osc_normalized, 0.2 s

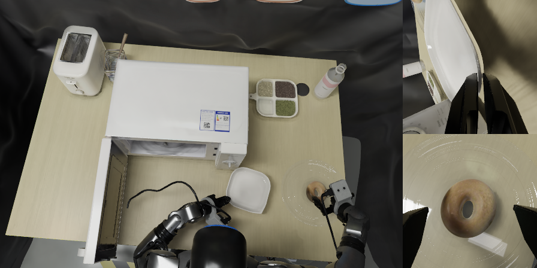R 261 -368 76, 57 28 -77, 42 -91 -1, 81. L 213 -38 58, 37 -70 -61, -29 54 -79, 5. Camera 76 56 1138, 32 1 -95, 8 -100 1

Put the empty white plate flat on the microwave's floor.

[-0.001, 0.071, 0.024, 0.023, -0.061, 0.000, -0.01, -0.061, 0.077, 0.013, -0.005, -0.003, -0.001, 1.00]
